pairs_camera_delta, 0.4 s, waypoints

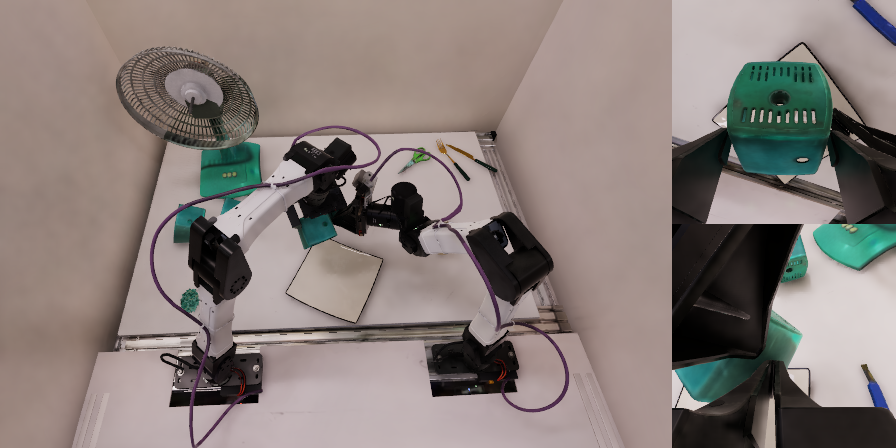R -2 -14 965, -96 -15 25, 27 -72 64, 0. L -54 -15 927, -18 21 96, 90 -36 24, 78. Camera 964, 0 -55 -84

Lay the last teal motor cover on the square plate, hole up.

R: position x=+8 y=+52 z=-13 rotation rx=+2.2 ry=-4.1 rz=-6.4 | L: position x=+13 y=+50 z=+12 rotation rx=-19.7 ry=+2.8 rz=-17.0 grip=-23
